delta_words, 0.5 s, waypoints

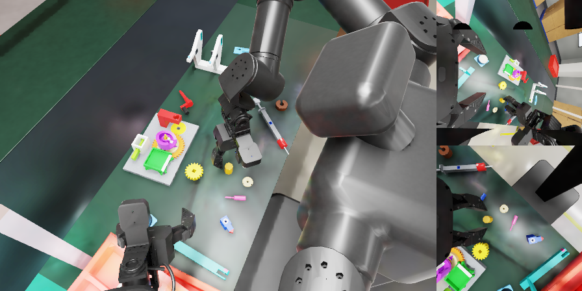R 34 825 447, 1 100 0, -94 1 -34, 52. L -139 695 239, -8 71 70, 99 0 12, 108. Camera 886, 0 85 52, 100 0 0

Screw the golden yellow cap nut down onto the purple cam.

R left 1 down 25 tipaway 1 close 1 L right 0 close 1
